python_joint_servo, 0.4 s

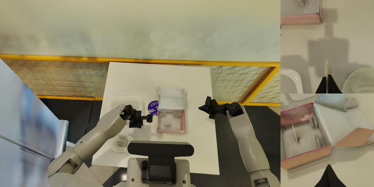R joints -4 -47 10 95 -14 -18 63, 546 -294 189, 30 73 -61, 93 -38 0, 0. L joints 19 38 -41 -111 -27 41 81, 445 66 158, -3 -38 -92, -100 8 0, 3. Camera 10 39 1391, 46 3 -89, 3 -100 -2
right.servo_j([-0.062, -0.827, 0.179, 1.659, -0.243, -0.317, 1.097])
right.gripper.move(0.000)
left.servo_j([0.338, 0.664, -0.711, -1.934, -0.465, 0.714, 1.422])
left.gripper.move(0.003)

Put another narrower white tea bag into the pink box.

right.servo_j([-0.092, -0.804, 0.201, 1.604, -0.241, -0.280, 1.111])
left.servo_j([0.420, 0.558, -0.775, -1.850, -0.508, 0.749, 1.437])
left.gripper.move(0.000)
